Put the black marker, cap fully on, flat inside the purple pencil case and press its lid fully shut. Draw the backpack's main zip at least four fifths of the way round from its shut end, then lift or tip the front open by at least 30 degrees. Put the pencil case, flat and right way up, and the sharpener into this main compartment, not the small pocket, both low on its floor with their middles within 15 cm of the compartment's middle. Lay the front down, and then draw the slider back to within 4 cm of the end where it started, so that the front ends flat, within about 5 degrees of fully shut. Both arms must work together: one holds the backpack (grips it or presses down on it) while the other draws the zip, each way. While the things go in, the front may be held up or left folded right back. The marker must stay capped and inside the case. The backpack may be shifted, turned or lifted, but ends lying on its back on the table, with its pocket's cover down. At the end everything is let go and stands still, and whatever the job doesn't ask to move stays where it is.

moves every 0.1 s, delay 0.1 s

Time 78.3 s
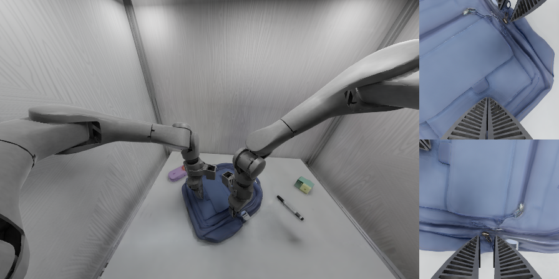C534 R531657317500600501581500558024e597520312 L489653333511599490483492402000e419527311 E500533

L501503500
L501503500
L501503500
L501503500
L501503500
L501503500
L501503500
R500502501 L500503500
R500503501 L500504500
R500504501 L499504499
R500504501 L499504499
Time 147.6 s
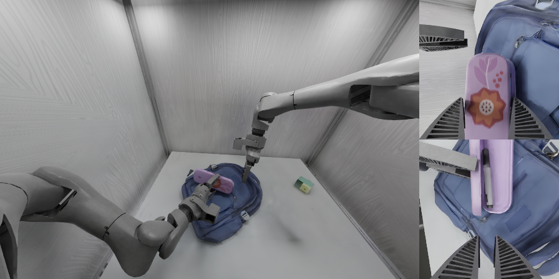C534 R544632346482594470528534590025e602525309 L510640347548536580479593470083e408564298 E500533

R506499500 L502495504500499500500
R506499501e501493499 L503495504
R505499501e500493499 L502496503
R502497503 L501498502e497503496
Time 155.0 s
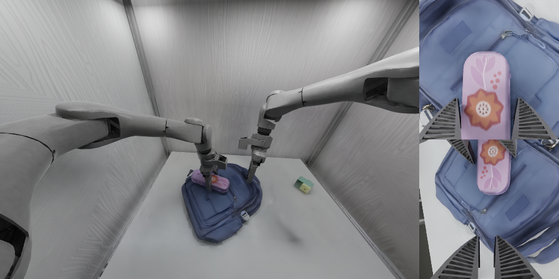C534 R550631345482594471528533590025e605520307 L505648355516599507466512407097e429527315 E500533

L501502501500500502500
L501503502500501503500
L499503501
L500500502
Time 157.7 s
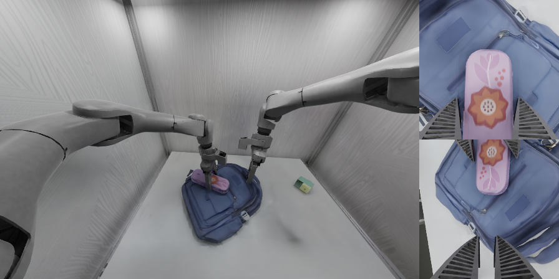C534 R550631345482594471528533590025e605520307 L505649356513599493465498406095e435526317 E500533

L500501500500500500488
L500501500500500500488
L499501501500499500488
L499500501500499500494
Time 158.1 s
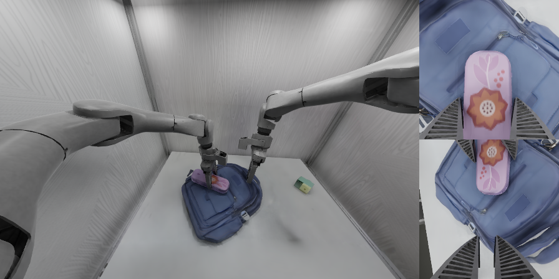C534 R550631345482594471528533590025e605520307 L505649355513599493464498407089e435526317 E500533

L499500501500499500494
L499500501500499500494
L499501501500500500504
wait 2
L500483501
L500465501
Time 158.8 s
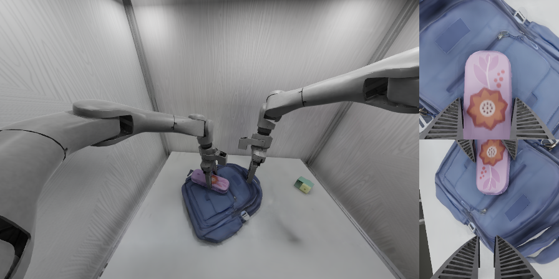C534 R550631345482594471528533590025e605520307 L505647354513599492464498407089e435524317 E500533

L500454504
L499453505
L500471504e501475496
L500488504e503485498
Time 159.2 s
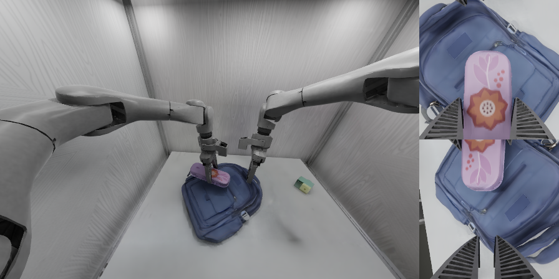C533 R546624347482594471528533590025e602514309 L501626357513599492465497406089e430511318 E500533

L501495505
L502497503
L502498502
L502498502
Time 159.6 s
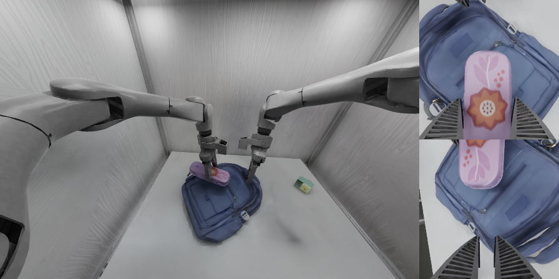C533 R546624347482594471528533590025e602514309 L501625358513599493465498406089e430508318 E500533

L502498502
hold
hold
hold
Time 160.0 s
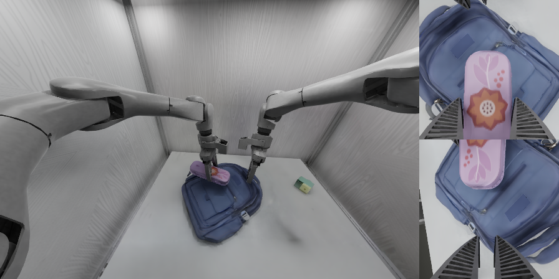C533 R546624347482594471528533590025e602514309 L502625358513599493464498407089e431508318 E500533

hold
B502500494
B503500488
B505501483
B506501481
B508501481
B508501481
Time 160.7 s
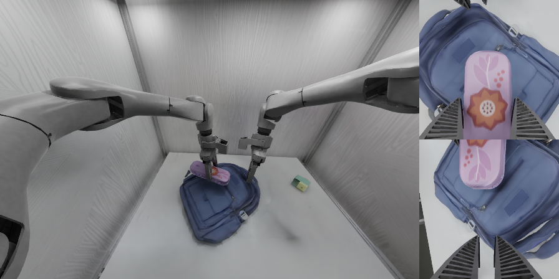C533 R547624347482594471529533590025e602514309 L503625358513599493463498407089e431508319 E500533

B508501481
B508501481
B508501481
B507501486
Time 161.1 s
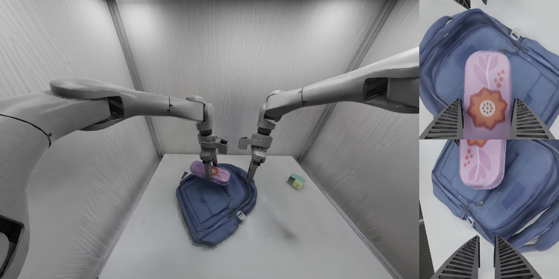C534 R549628346482594471529533590025e604517308 L505628357513599493463498407089e433511317 E500533

B505501492
hold
hold
hold
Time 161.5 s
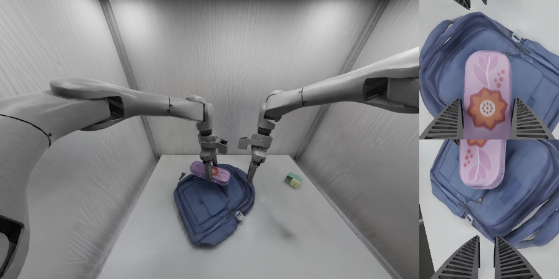C533 R548624348482594471529533590025e603514310 L503625359513599493464498407089e432507319 E500533

hold
L500488500
L500475500
L500469500
L498470502e504473492
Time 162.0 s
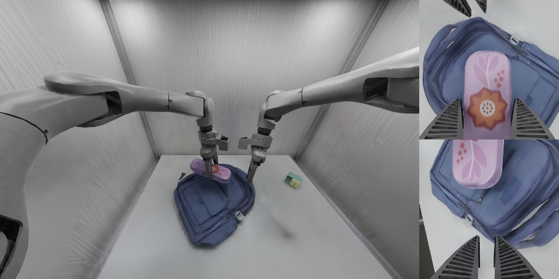C533 R548624348482594471529533590025e603514310 L504617359513599493463498407089e432503317 E500533

L498470502500500500500e506471491
L501466507
L500479503
L500494501
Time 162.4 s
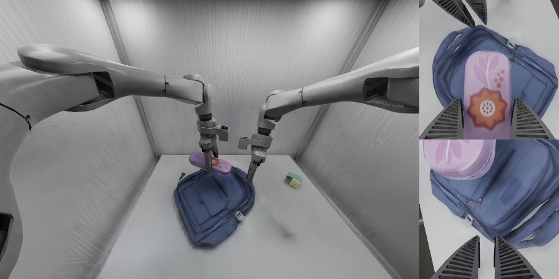C533 R548624348482594471529533590025e603514310 L503606360513599493463499407089e433496315 E500533

hold
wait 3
L469499536505494503500e494499499
L403492598516483510500e482498494
L420491579513486508500e484498495
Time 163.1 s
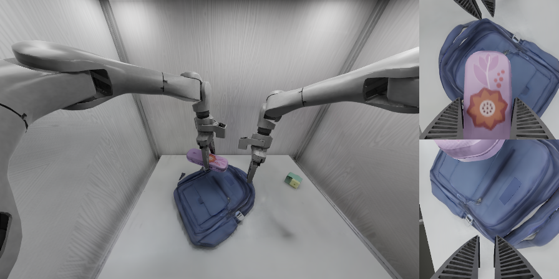C533 R548624348482594471529533590025e603514310 L487606377507600504472506404089e431495314 E500533

L432488554510488506500e486498495
L458494530506494504500e492499497
L480496514502497501500
L497499503
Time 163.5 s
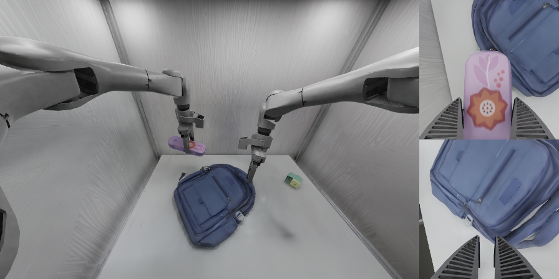C533 R548625348482594471529533590025e603514310 L470603390501599513481513403089e427494313 E500533

L498501502
L498501501
L498501500
L498502500
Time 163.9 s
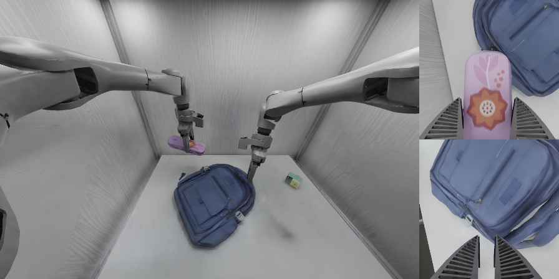C533 R548625348482594471529533590025e603514309 L470603391501599513481513403089e427494313 E500533

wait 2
R503503503501499500500e502502499
R510511513506496502500e511507494
R517522526513493504500e522515485
R521530533518490506500e531522477
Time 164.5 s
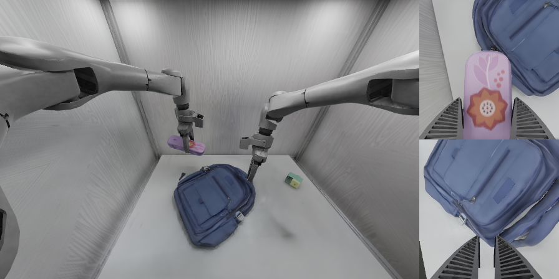C533 R552628355482596480523524594025e608517306 L469603391501599513481513403089e427494313 E500533

R520531535521488509500e536527469
R516527533523486511500e538530460
R511521526525486511500e536532453
R503512517525486512500e533531448
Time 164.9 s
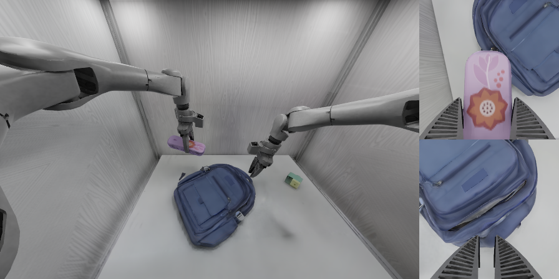C533 R560638370471595510501490600025e621527292 L469603391501599513481513403089e427494313 E500533

R496503507523487512500e527528447
R493497497520488511500e520523449
R491493490517490509500e514518455
R491492488512493507500e509514464
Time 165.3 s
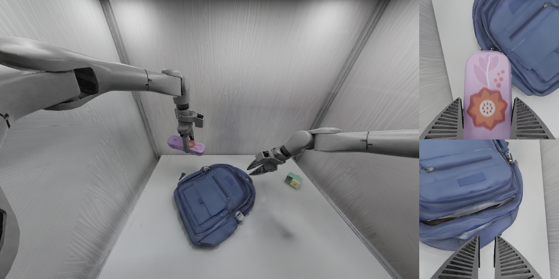C533 R558637372455583532487458590025e630536274 L469603391501599513481513403089e427494313 E500533

R494496489506496504500e505509477
R498500494502498502500e502504490
R499502497
hold
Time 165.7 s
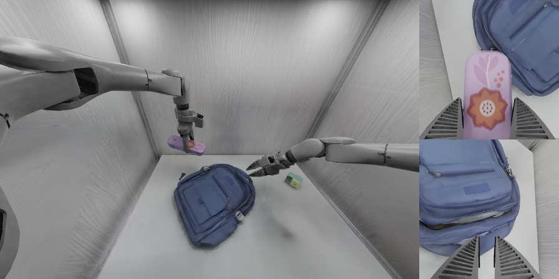C533 R556636369450580534485453587025e632539267 L469603391501599513481513403089e427494313 E500533

hold
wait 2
R501500503502500500500e500501499
R503499513507498499500e500501501
R503497522512494499500e499501504
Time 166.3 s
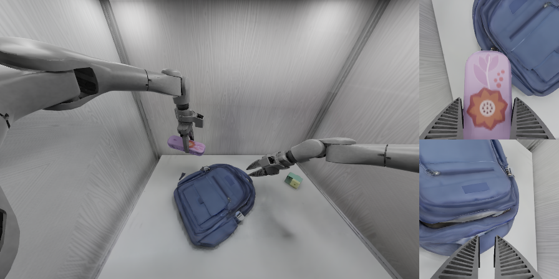C533 R557635372450578538484449584025e631539267 L469603391501599513481513403089e427494313 E500533

R502497526515491498500e498502507
R498497524517488499500e498503509
R493496516518484500500e497503510
R489499502517481500500e497504510
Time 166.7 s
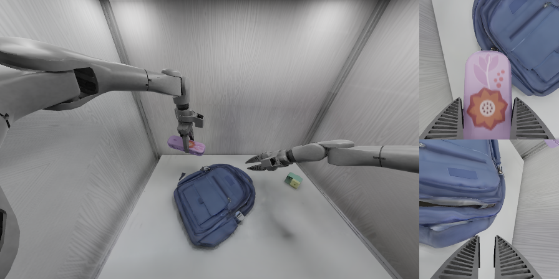C533 R557632383444567548470429564025e631540270 L469603391501599513481513403089e427494313 E500533

R485503487513480502500e496505511
R485509471509479503500e496505511
R487513459504479503500e496506511
R491514452500481504500e496506511
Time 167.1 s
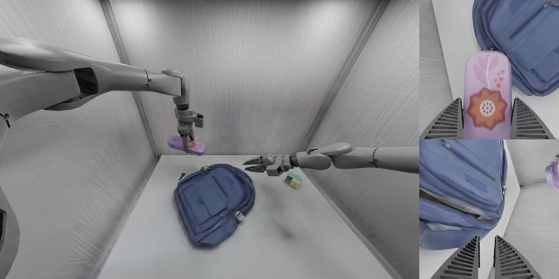C533 R552634373428558539457419540025e629542274 L469603391501599513481513403089e427494313 E500533

R496513452498483504500e496506510
R500513456496487503500e496506508
R501509466495491503500e497505506
R501505479496495502500e498503505
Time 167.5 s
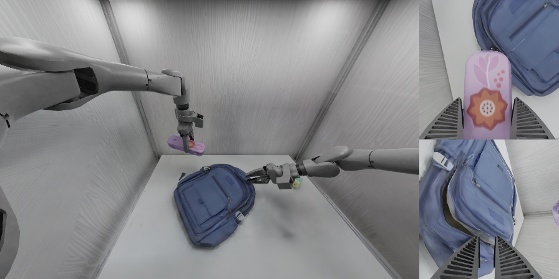C533 R552638356419555522454418535025e628544276 L469603391501599513481513403089e427494313 E500533

R500503491e499501502
R499502497
R499502498
R499501498
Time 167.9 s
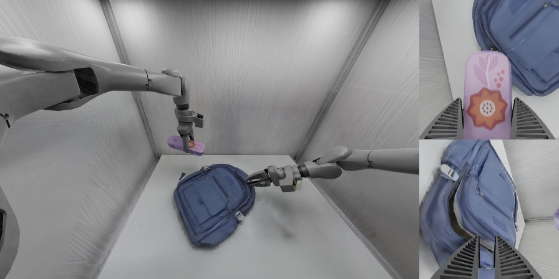C533 R552638354419555519454419535025e628544277 L469603391501599513481513403089e427494313 E500533

R499501499
R499501499
R500501499
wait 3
R497502500500499500532
R495504501500499500532
R494506500500499500517
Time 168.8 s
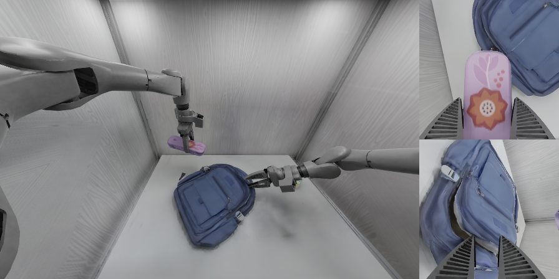C533 R551639353418555518453419535054e627545278 L469603391501599513481513403089e427494313 E500533

R494506501
R493506504
R491507505
R490507505
